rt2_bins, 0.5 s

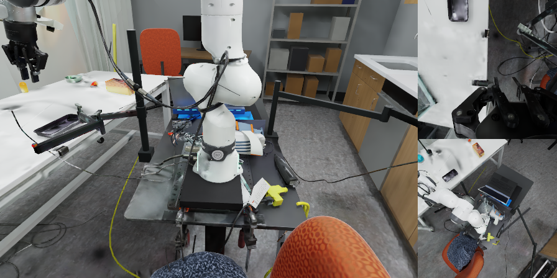R 609 -10 357, 18 -3 -98, -97 17 -18, 32. Camera 2 737 563, 4 -87 -48, -100 -5 1

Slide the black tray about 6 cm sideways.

0 153 79 118 127 122 122 162
